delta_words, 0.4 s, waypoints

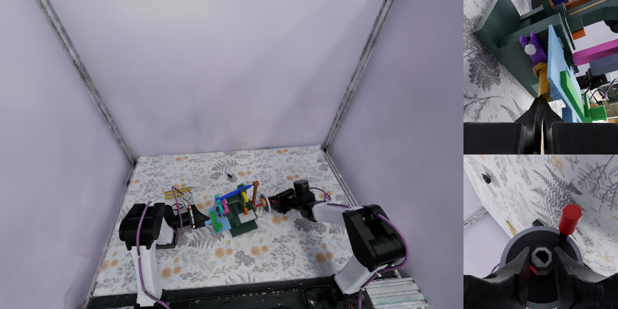R 161 818 493, -49 65 58, 23 74 -63, 26. L -102 824 404, 95 4 32, 17 -90 -39, 0. Camera 879, -1 72 70, 100 2 0

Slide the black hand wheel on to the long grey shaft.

R right 1 down 4 away 1 tipnear 1 tipright 1 close 26 L tipaway 0
